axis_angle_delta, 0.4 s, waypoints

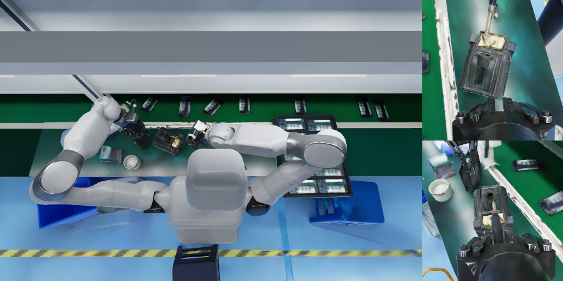R 293 97 224, 21 54 -81, 89 -45 -7, 20. L 337 318 170, -6 -30 -95, -98 18 1, 12. Camera -36 -21 1188, 32 0 -95, -1 -100 0

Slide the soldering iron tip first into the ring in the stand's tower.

right position: -0.5 0.6 0.2; rotation: 0.14 -0.80 -0.59 0.3; gripper: 0.0
left position: 0.1 0.0 0.1; rotation: -0.60 -0.47 -0.65 0.6; gripper: 1.1
